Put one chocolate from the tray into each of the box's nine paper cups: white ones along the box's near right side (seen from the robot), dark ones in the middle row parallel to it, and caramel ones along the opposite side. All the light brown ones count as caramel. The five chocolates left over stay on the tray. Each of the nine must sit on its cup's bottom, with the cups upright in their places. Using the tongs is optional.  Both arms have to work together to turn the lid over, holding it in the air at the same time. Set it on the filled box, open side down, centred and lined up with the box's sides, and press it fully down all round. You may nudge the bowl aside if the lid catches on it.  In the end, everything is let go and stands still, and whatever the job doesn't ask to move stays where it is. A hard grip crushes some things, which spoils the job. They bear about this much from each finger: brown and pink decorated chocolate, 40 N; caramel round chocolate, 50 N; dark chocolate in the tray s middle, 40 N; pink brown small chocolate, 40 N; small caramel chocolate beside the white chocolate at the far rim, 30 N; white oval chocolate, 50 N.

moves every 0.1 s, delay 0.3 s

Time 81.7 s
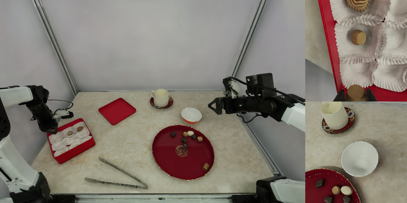C540 R567606376466559573594514532091 L368648365492599507562511422024

L501516496
L502514495
L502512493
L503511492
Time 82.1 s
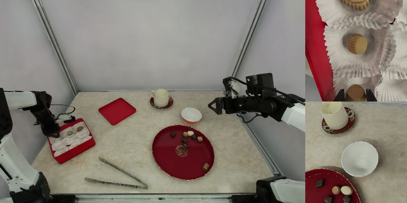C540 R567606376466559573594514532091 L368655366492599508562511422024

L503509490497500500514
L503509490497500500505
L503508490497500500500
L503508490497500500495
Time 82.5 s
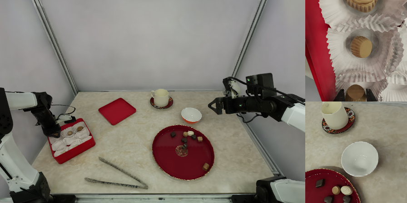C540 R567606376466559573594514532091 L368656367492599509562512422026

L503506491
L502503495
L501502495
L501491495
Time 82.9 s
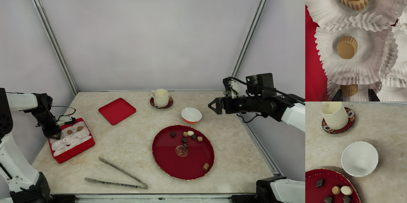C540 R567606376466559573594514532091 L368658365492599508562511422030

L501480495
L501465497
L500450498
L503442503
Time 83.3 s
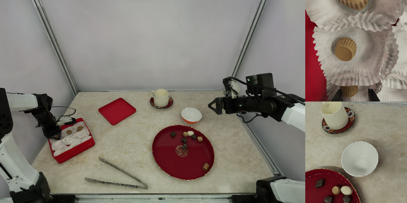C540 R567606376466559573594514532091 L368658365492599508562511422030

L507442503503500500500
L521456497503500499500
L534468494502500497500
L554478492503500496500
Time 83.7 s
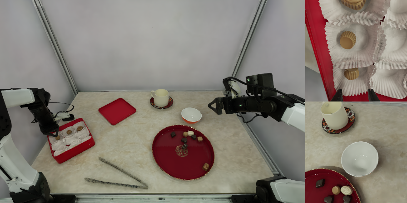C540 R567606376466559573594514532091 L368649365492599506562510422030

L567484491504499494500
L579489488504498492500
L584491488504496490500
L585491490505494490500
